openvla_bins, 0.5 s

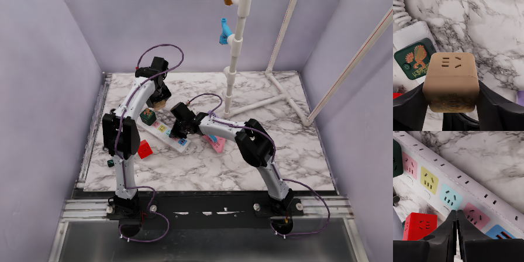R -116 15 1037, -47 6 88, 81 43 41, 0. L -180 -135 1006, -22 9 97, 84 -50 23, 58. Camera 952, 0 -50 -87

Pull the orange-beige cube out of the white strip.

128 129 129 127 129 127 0 116 94 156 154 136 170 48
